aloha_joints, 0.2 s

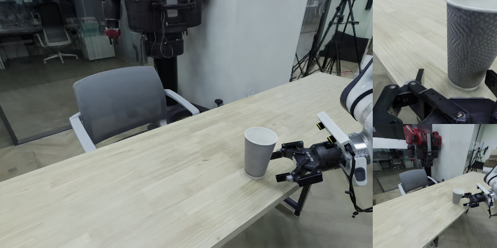R joints -39 55 6 -118 95 116 7, 527 -79 49, 64 69 -35, 73 -68 0, 84. Camera 293 386 471, 70 -51 -51, -60 -80 -2
[-0.675, 0.952, 0.106, -2.059, 1.653, 2.029, 0.130, 0.99]

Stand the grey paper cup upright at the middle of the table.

[-0.679, 0.946, 0.095, -2.025, 1.619, 2.023, 0.178, 0.99]
